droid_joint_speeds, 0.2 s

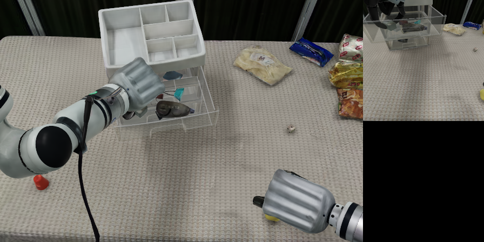R joints 31 -69 -15 -105 -104 59 -59, 260 -191 73, 14 -3 -99, 25 97 1, 41, tips -24 99 116, -41 133 139, -36 84 80, -50 86 65, -64 81 48. L joints -82 -75 -1 -118 12 68 79, 427 108 146, 12 13 -98, 80 -59 2, 24, tips -4 97 116, 16 120 144, 18 85 84, 34 85 74, 52 85 66. Camera 2 -1 712, 57 2 -82, 5 -100 1

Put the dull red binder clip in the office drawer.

[0.00, 0.00, 0.00, 0.00, 0.00, 0.00, 0.00, 0.54, 0.000, 0.000, 0.000, 0.000, 0.005, 0.001, 0.000, 0.000, 0.000, 0.000, 0.000, 0.000, 0.000, 0.000, 0.000, 0.00, 0.00, 0.00, 0.00, 0.00, -0.01, 0.00, 0.60, 0.003, -0.007, 0.015, 0.000, 0.029, 0.009, 0.000, 0.000, 0.000, 0.000, 0.000, 0.000, 0.000, 0.000, 0.000]
